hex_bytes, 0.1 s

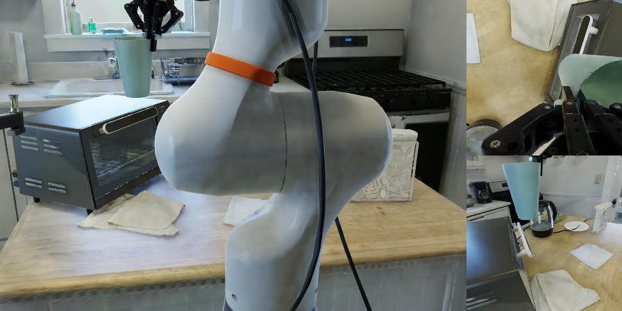R -181 94 1077, -13 99 3, -98 -13 18, 3. Camera 468, 0 31 95, 100 0 0

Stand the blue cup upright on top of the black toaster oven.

8008B581D800800800FFE
